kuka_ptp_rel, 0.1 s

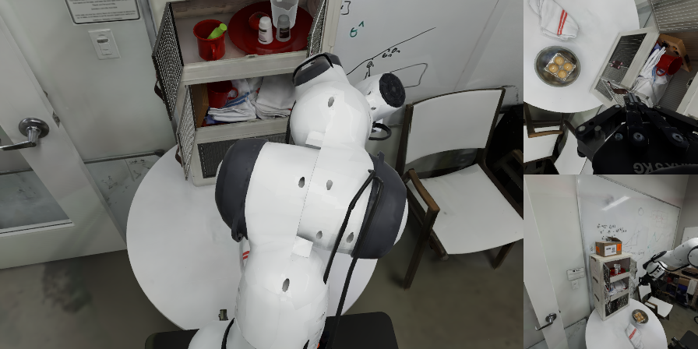R joints -25 12 3 -123 50 145 -8, 609 -178 520, 45 29 -84, 68 51 53, 0. Camera -118 18 1389, 56 -5 -83, -9 -100 0

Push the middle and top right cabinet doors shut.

PTP_REL {A1 0.29, A2 1.50, A3 -0.09, A4 1.89, A5 -0.22, A6 1.22, A7 2.59}
GRIP(0.2)
